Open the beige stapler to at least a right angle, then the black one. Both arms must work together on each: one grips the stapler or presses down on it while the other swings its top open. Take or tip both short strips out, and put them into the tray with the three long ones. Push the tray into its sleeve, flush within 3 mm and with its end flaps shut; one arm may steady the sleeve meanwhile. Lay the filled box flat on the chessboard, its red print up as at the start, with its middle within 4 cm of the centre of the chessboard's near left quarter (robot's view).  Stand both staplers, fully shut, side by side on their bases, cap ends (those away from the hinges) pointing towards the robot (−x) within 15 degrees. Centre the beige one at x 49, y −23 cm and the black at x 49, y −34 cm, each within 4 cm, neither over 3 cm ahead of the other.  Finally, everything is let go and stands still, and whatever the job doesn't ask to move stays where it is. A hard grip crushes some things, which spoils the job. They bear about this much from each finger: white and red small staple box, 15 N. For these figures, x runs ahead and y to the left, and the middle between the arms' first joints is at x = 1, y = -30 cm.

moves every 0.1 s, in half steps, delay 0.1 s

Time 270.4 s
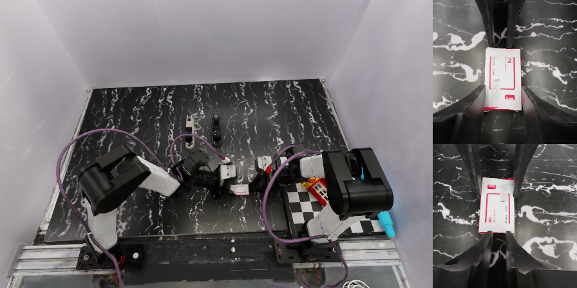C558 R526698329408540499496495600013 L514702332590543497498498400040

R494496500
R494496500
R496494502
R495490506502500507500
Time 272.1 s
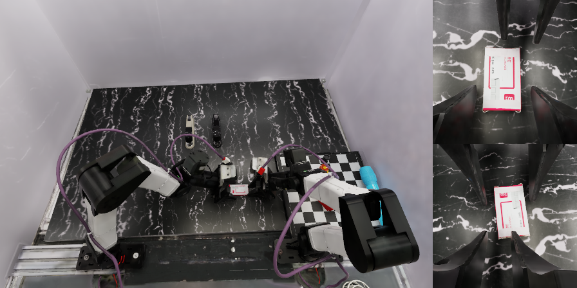C558 R522692325414551511512498599026 L514703332590543496497497400060

R516502543493568465516 L460464500
R519500543493570465510 L445446503
R520500544495566466515 L431440512503498497500
R520496544496562470509 L423444516501496496500
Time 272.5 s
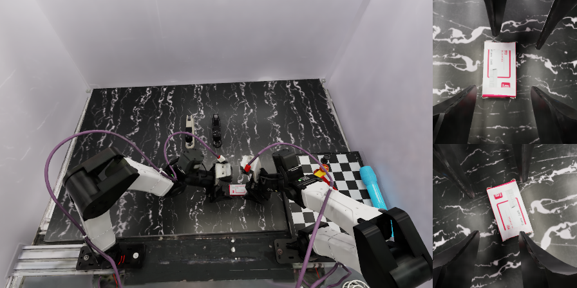C558 R520694325427564524533502594044 L508695332591542498499498400060

R522488548499558473506 L422456514500494497500
R519480548502556476509 L417464513497490497500
R516476548502554476508 L419462515497486495500
R515478544501552477506 L422458514498484493500
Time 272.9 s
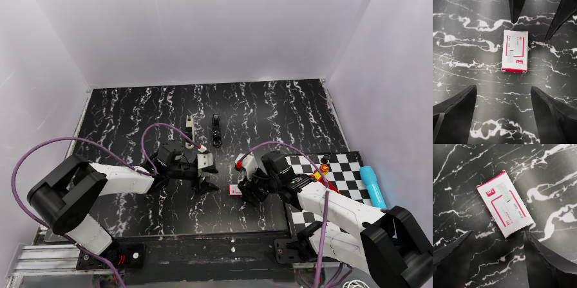C558 R519694327440574532550503587057 L496687336592539505506499400060

R516480543501550477509 L423456516498482490500
R517478541500550479509 L425456517498480490500
R516478540501548480507 L423458518496478489500
R514476539501548480509 L422460517496476489500
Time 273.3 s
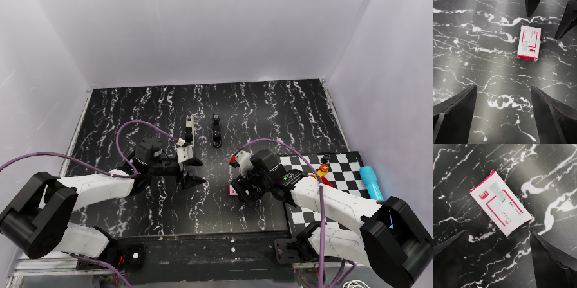C558 R518695328453581535563504577066 L484679339593533517517502401060

R513476537500548482508 L422460517495474488500
R511476536500548482506 L423462516495474488500
R511476536500548482509 L425462517495474488505
R513476535500546482509 L425464517495474488505
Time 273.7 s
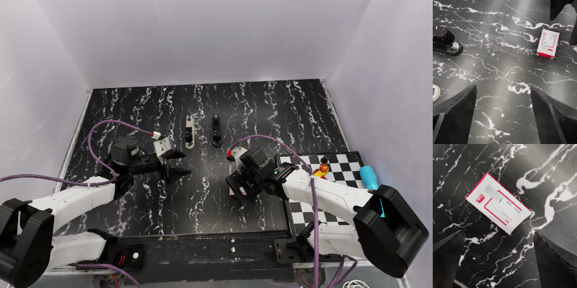C558 R517695330465587535575504566075 L472670343591526532532503405061

R512476532499546483507 L423468518493474486500
R512476532500544484510 L422470517493474486500
R512478532500544484509 L421472519493474486500
R511478530499542483507 L423474518496474486500
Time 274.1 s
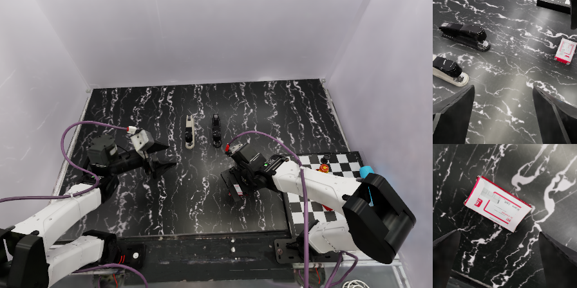C558 R516694331476592532585504553090 L459663347587519546546503411064

R511478530497542485500 L422476520496476486500
R509478529497542485500 L423480518496478486500
R512478526499540486500 L428480520499480489500
R515480526503532487500 L447482515501486490500
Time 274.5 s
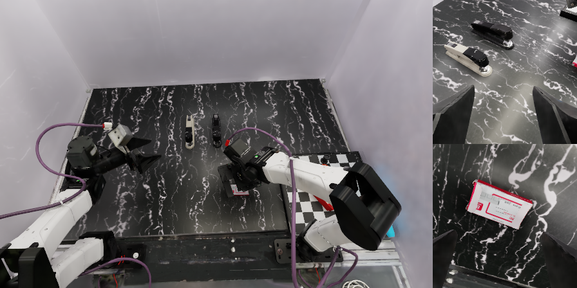C558 R515694332484595527592504538090 L447659351580515558559500419064

R515480526503530487500 L457488513501490493500
R513480527505528488500 L464492511501496493500
R511480530505526488500 L463496513501496496500
R511480530506522490500 L467498514501496496500
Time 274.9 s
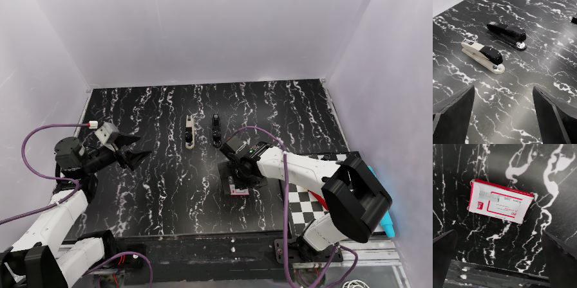C558 R515694332489597522596504528090 L440657352577511562563500422064

R514480530509520489500 L473500513
R515482529509518489500 L478498513500498497500
R514482530509516489500 L477498512
R514482530511514491500 L482496511
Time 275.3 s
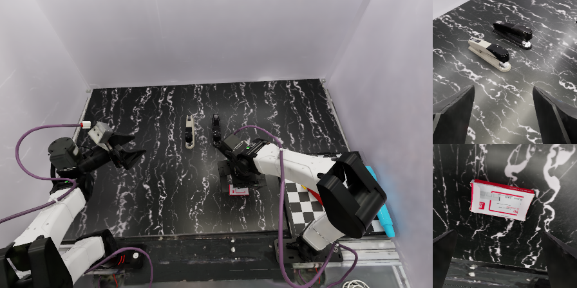C558 R515694332492598519597503522090 L437657353576511564564499423064

R508482531505522491500 L488494511
R502484531498532490500 L492494512
R501484530498532490500 L492494512
R506484526502524491500 L492492512
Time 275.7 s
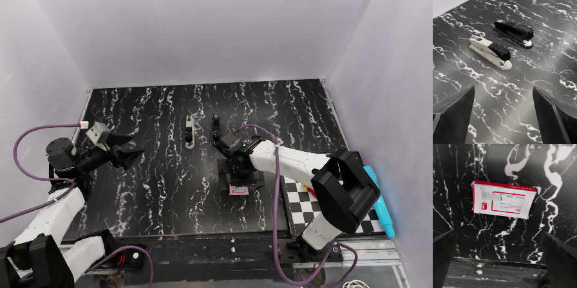C558 R513694334495599515599503513090 L436657353577511563564498423064

R516484522507516492500 L492492512
R519482524509510492500 L492492512
R516482527512508492500 L495490509
R514482530514506493500 L496494505
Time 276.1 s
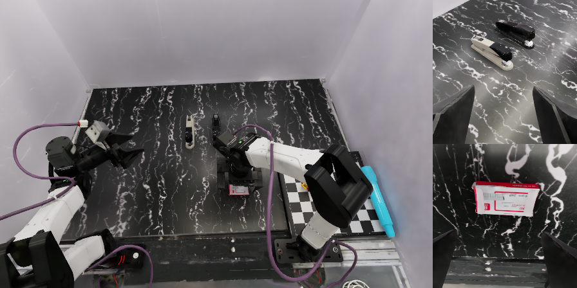C558 R514694333497599512600502509090 L435657354576511564564499423064

R514484530514506493500 L499496502
R512488523511504494500
R511492515510502495500
R506494508505500497500
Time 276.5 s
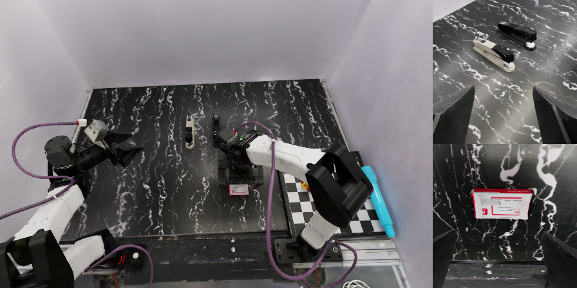C558 R515693336500599517600499506090 L435656354576510564564499424064

R503496503
hold
hold
hold
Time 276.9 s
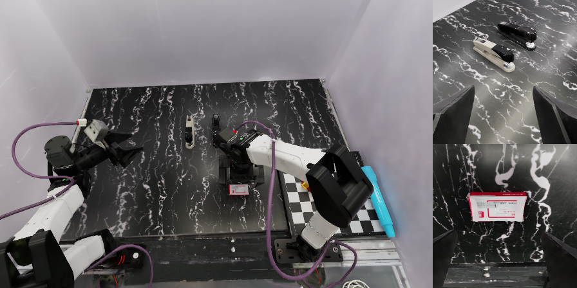C558 R515693337501598518600498506090 L435656354576510564564499424064

hold
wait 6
R499520502
R498534506
R496544507
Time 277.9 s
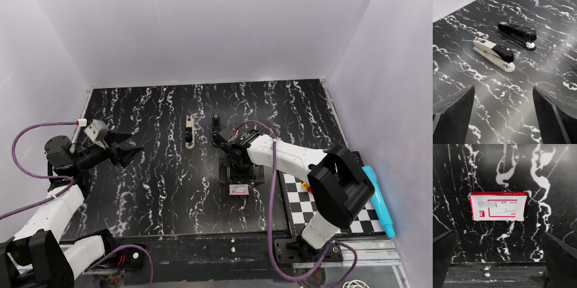C558 R515692337500598519600499506090 L435656354576510564564499424064

R499548504
R502550504
R503544503497498497500
R503542503
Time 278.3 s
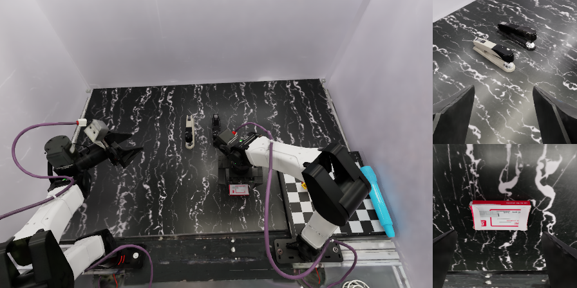C558 R515696338499598520600499506090 L435656354576510564564499424064

R502540501
R503536500
R506536500
R505538497
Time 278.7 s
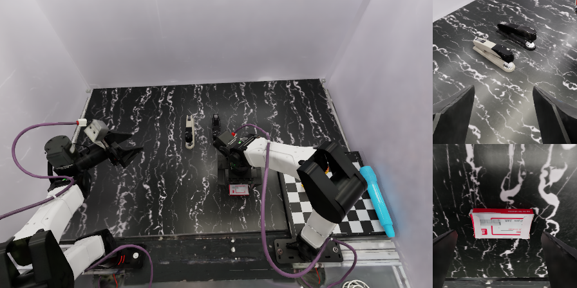C558 R514699339499598520600500506090 L435656354576510564564499424064

R507538495
R507532495
R505526497
R505522497
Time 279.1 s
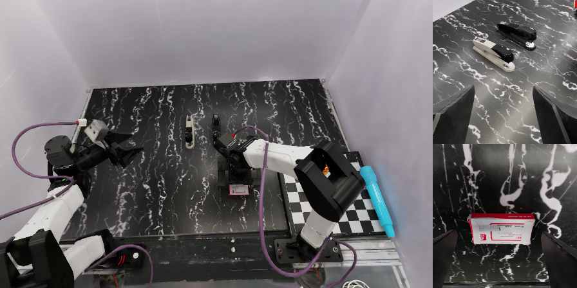C558 R514701339499598520600500506090 L435656354576510564564499424064

R507522495
R508522497
R507520495
R505512497
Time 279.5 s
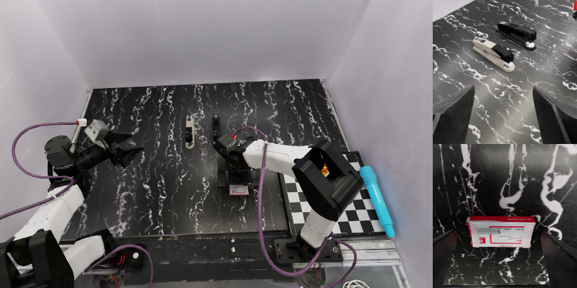C558 R515703338500598519600498507090 L435656354576510564564499424064

R501504498
hold
hold
hold
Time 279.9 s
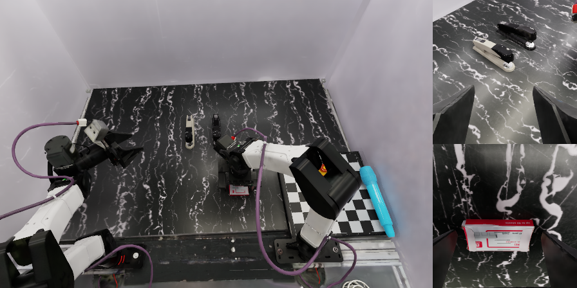C558 R515704338500598518600498507090 L435656354576510564564499424064

R500498500499500502495
R500500500499500502495
R500500500499498502492
R500498500500498500492
R498500499500498500492
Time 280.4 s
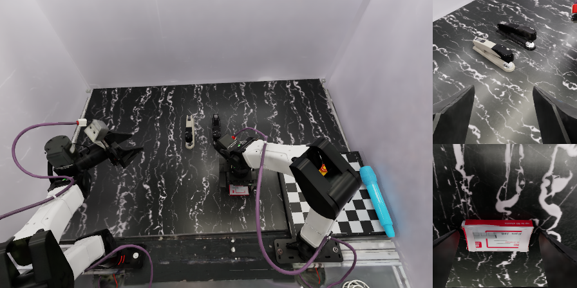C558 R515704338500598518600499507082 L435656354576510564564499424064

R500498500502500501492
R500500500502500501492
R500498500502500501492
R499496502502500501492
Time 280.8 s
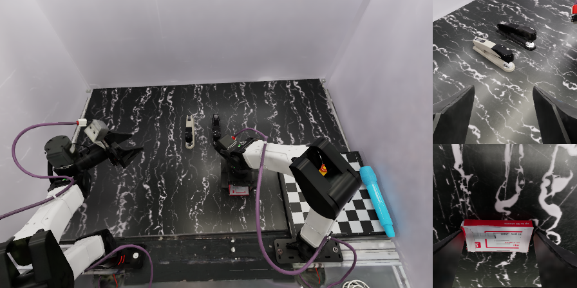C558 R515704338500598518600499507071 L435656354576510564564499424064

R499496502500500500493
R499496502500500500495
R499496502502500501495
R499496502500500500495
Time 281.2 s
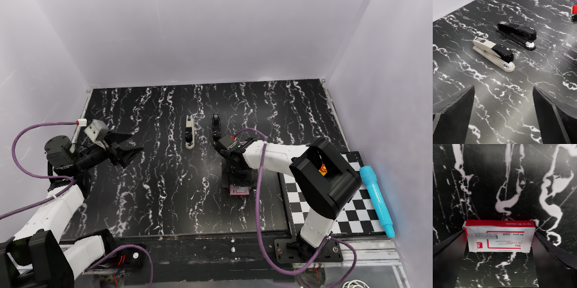C558 R515704338500598518600499508069 L435656354576510564564499424064

R499496502500500500506
hold
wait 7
R497498503
hold
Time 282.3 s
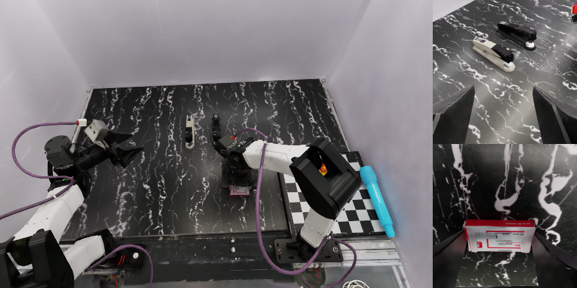C558 R515704338500598517600499508069 L435656354576510564564499424064

hold
hold
R499500502502500501519
R499500502502500501519
R499500502502500501515
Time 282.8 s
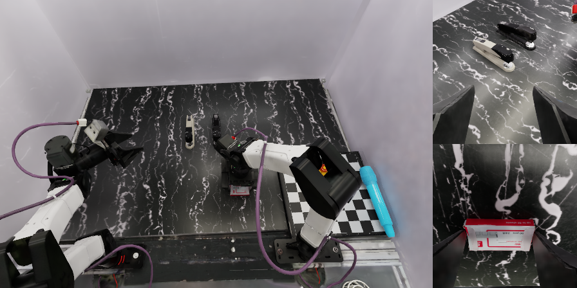C558 R515704338500598517600499508085 L435656354576510564564499424064

hold
hold
hold
hold
R500488500
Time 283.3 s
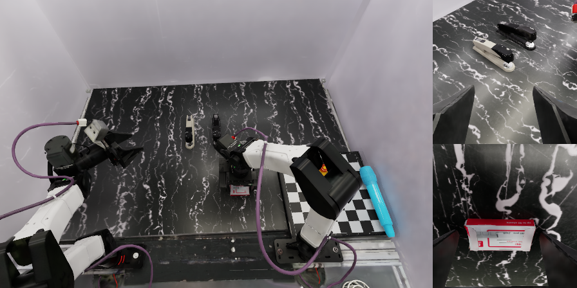C558 R515703338500598518600499508087 L435656354576510564564499424064

R501476498
R500462497500494500500
R501452496498486499500
R504462493497472497500
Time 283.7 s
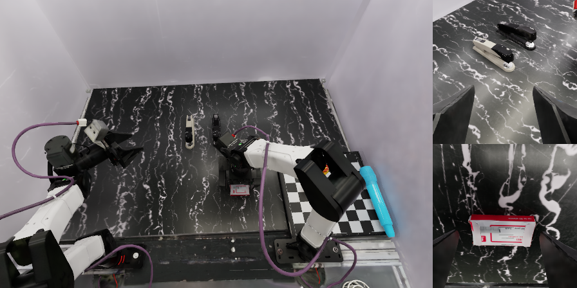C558 R514699339497598520600501509087 L435656354576510564564499424064

R505476488497460495500
R509490484495450493500
R506496484495444493500
R503494487495442496495
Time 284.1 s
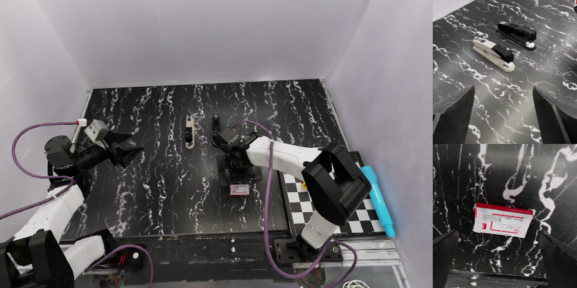C558 R514696338495598520596500528087 L435656354576510564564499424064

R502494489495442496495
R502494489497440497492
R501494490497440497493
R499494489497440497492
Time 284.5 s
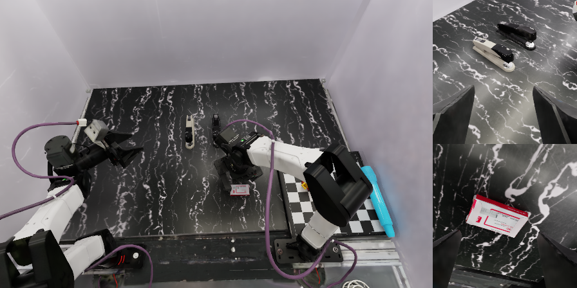C558 R514695337491598517586499552078 L435656354576510564564499424064

R499494489497440497495
R498494487496438499495
R498494487496438499500
R495492488496438499494
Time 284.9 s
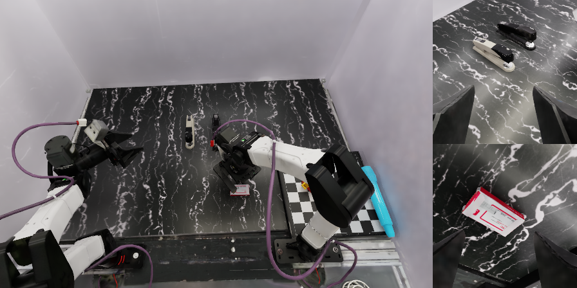C558 R514695335487598514569499573072 L435656354576510564564499424064

R495492488497438500500
R494492489497438500494
R493492486497438500500
R493492486496438499500
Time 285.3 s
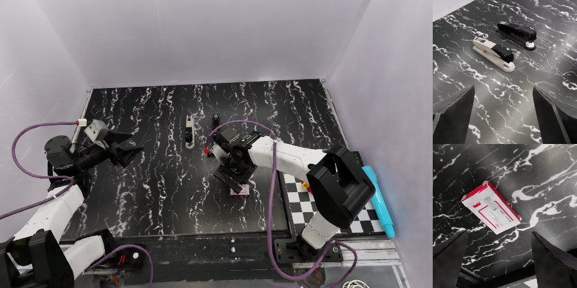C558 R515694333484598510547499588065 L435656354576510564564499424064

R492492485496438499500
R492492485494438500500
R492494485494436500500
R493496483494436500500
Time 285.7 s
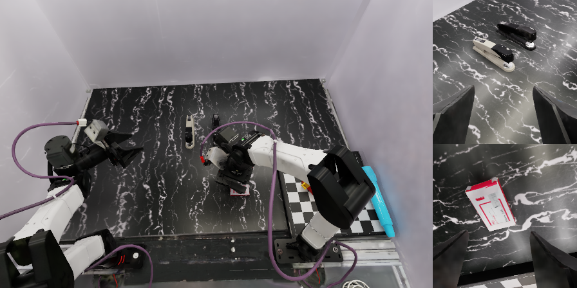C558 R515693332482598505522498598065 L435656354576510564564499424064

R493496483494436500500
R493498483494454500500
R493498483494470500500
R493498483494482500500
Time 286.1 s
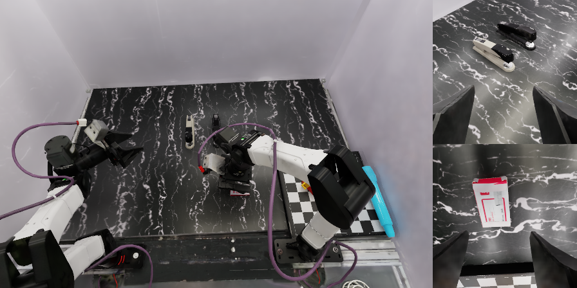C558 R516693331482598501499498600065 L435656354576510564564499424064

R493498486494490500500
R493498486493492502500
R493498486493496502500
R495500488494496500500
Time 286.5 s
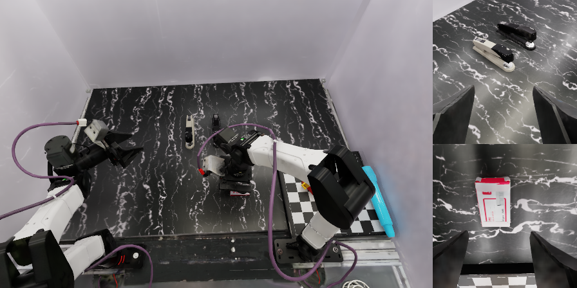C558 R515692330481598500495499600065 L435656354576510564564499424064

R496500489
R498502493
hold
hold
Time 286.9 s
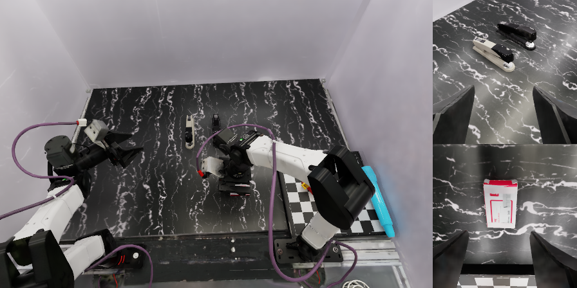C558 R515692329481598498494501600065 L435656354576510564564499424064

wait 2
R497520503
R496534502
R493544502
R494546500
R498548496
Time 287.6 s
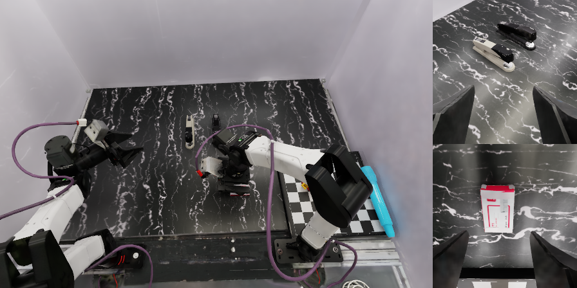C558 R513695329481598498493500600065 L435656354576510564564499424064

R501544496498500499500
R501542496
R502540494
R502534494
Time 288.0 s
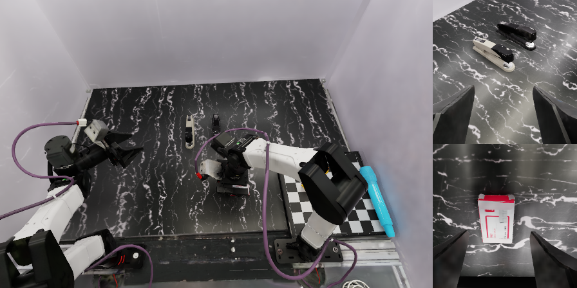C558 R513698330480598499493500600065 L435656354576510564564499424064

R504534493
R507536492
R508536491
R508532491
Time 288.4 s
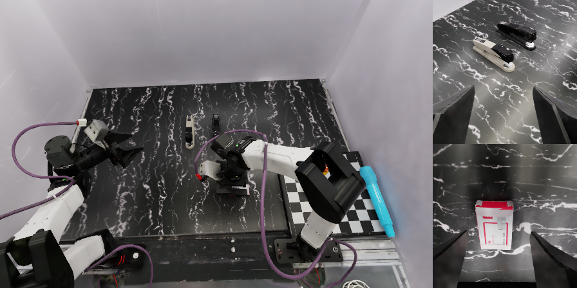C558 R512700330480598499493500600065 L435656354576510564564499424064

R507526492
R507522492
R508522491
R508522491
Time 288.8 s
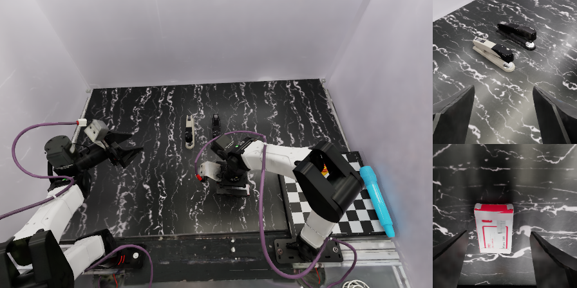C558 R512701330480598499493499600065 L435656354576510564564499424064

R508518491
R504510495
hold
hold
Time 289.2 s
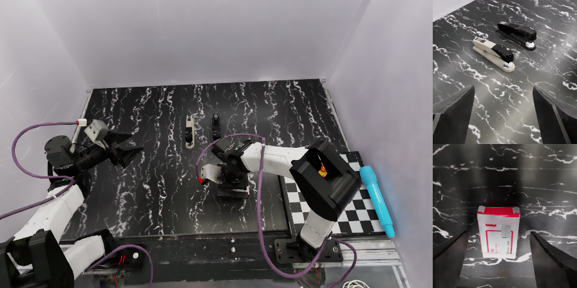C558 R513703329481598498492501600065 L435656354576510564564499424064

hold
hold
hold
R501500498500500500495
R501500498500500500495
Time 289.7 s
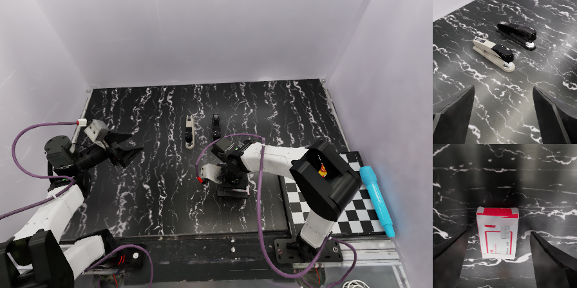C558 R513703329481598498493501600064 L435656354576510564564499424064

R501500498500500500492
R500498500500500500492
R499498502500500500492
R499498502500500500492
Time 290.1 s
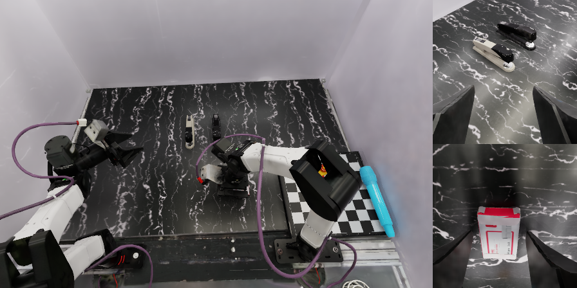C558 R513704329481598498493501600054 L435656354576510564564499424064

R499498502500500500492
R499498502500500500492
R499498502500500500492
R499498502500500500492
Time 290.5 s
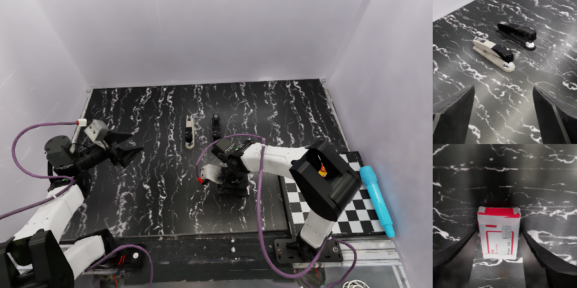C558 R513704329481598498493501600043 L435656354576510564564499424064

R499498502500500500492
R499498502500500500492
R499498502500500500495
R499498502500500500495
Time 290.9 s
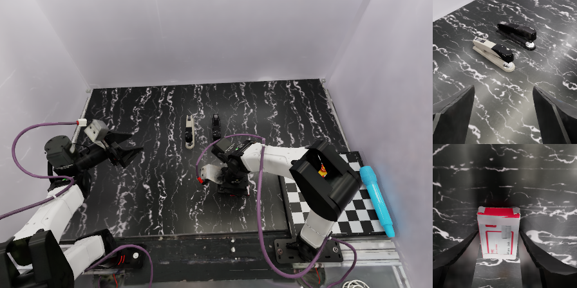C558 R513704329481598498493501600040 L435656354576510564564499424064

R499498502500500500506
hold
R499484502
R499470502
R522460493500504500500
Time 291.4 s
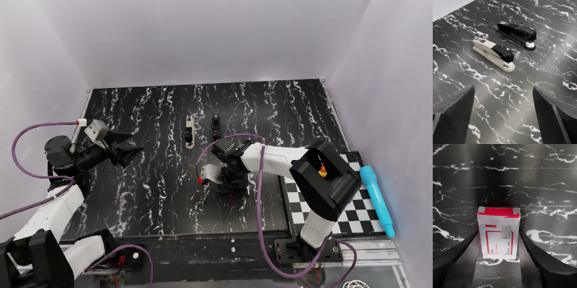C558 R513703329482598497493502600040 L435656354576510564564499424064

R546454484502508501500
R573450473502518501500
R590454466500526500500
R601464460497532497500
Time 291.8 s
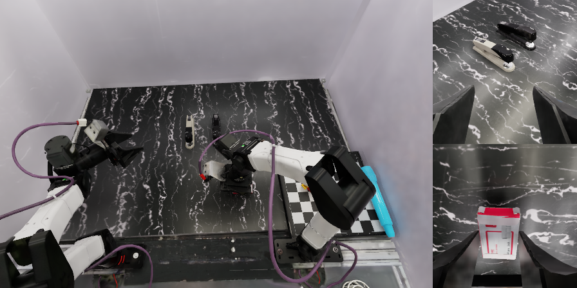C558 R519695327479598501498499600040 L435656354576510564564499424064

R577482466495524496500
R575484465495528496500
R578482464495532496500
R585482462495536496500
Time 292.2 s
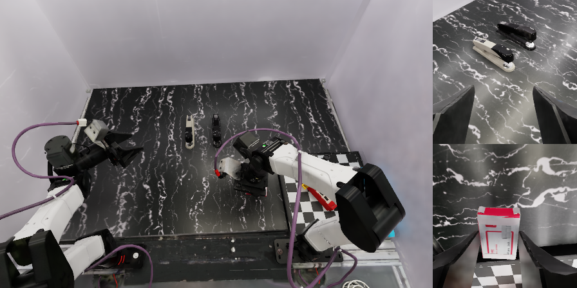C558 R529691324479598502512500599040 L435656354576510564564499424064

R592476461497538495500
R595478457497540495500
R589484458495536493500
R593486456494538495500
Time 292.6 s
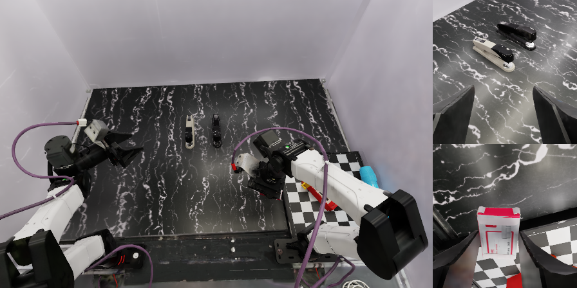C558 R540685321479597508531499595040 L435656354576510564564499424064

R594488455492538493500
R592492455492536493500
R587494454492530493500
R579498454492522493500
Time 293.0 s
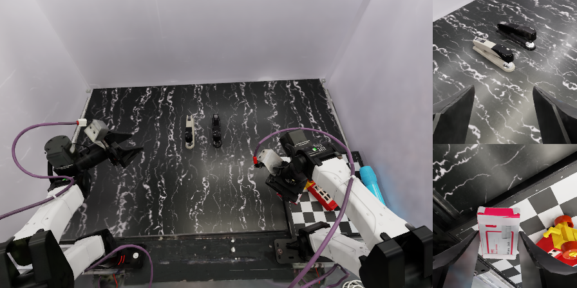C558 R552681318481597512551499586040 L435656354576510564564499424064

R571502458491518495500
R554506462493510496500
R542510467493504496500
R532514472493498499500
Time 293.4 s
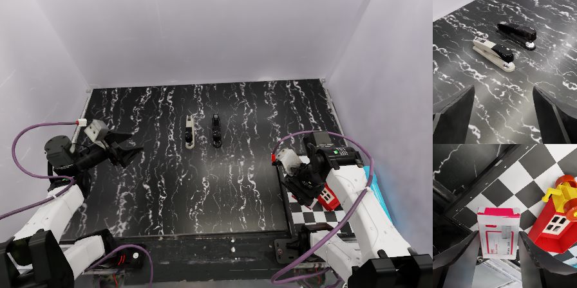C558 R562679315484598514561499579040 L435656354576510564564499424064

R529514475494498500500
R525514477
R520514480497496500500
R517514480
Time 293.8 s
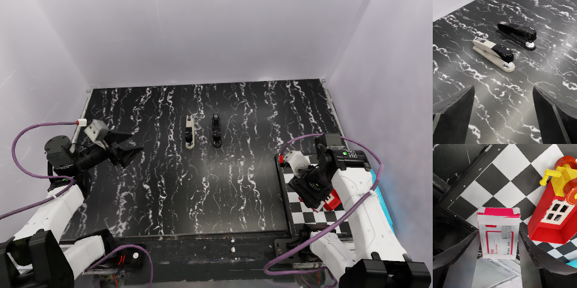C558 R566679314485598513563499577040 L435656354576510564564499424064

R516514482496496502500
R516514482
R509514484496496502500
R505512485496496502500
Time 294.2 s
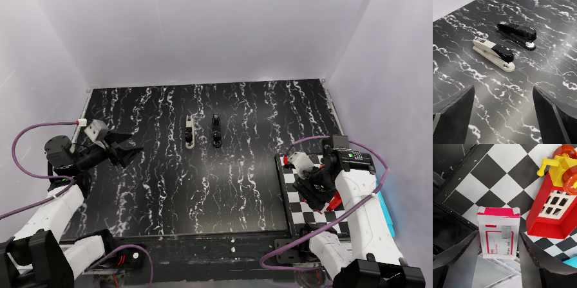C558 R569680313485598514564499577040 L435656354576510564564499424064

R500512487496494502500
R499512489496496502500
R499512489
R499512489
